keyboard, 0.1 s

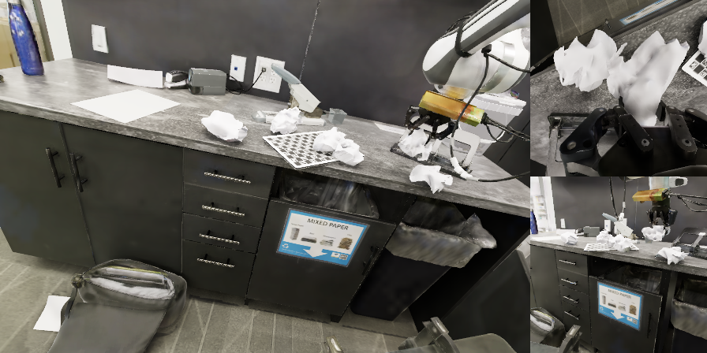R 520 240 733, 8 96 28, -87 -6 48, 48. Camera 358, 9 52 85, 98 -18 0

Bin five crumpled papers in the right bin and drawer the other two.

> d11 r6 s19 i4 e3 x40
